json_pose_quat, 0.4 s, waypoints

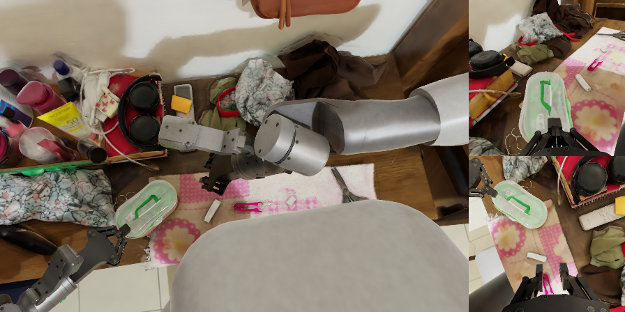R 259 88 220, 10 48 -87, 95 -32 -7, 23. L 186 274 98, 58 -75 -33, -79 -61 0, 0. Camera 118 54 896, 24 -3 -97, -12 -99 0
{"right": {"position": [0.259, 0.088, 0.220], "rotation": [0.171, -0.791, -0.558, -0.183], "gripper": 0.023}, "left": {"position": [0.186, 0.274, 0.098], "rotation": [0.256, 0.731, -0.359, 0.520], "gripper": 0.000}}

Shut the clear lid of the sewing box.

{"right": {"gripper": 0.022}, "left": {"position": [0.171, 0.294, 0.135], "rotation": [0.254, 0.733, -0.361, 0.517], "gripper": 0.035}}
